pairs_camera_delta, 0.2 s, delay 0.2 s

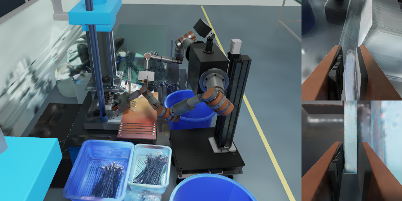R -47 -122 2426, -7 99 8, -100 -7 4, 13. L -279 60 2011, -79 48 38, -8 -69 72, 11. Camera 1219, 0 -83 -56

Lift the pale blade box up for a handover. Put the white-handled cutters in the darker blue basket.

R: position x=-1 y=-26 z=-27 rotation rx=+0.0 ry=-3.0 rz=-2.9 grip=-13 | L: position x=-5 y=+33 z=-48 rotation rx=-0.2 ry=-0.2 rz=-0.1 grip=-11
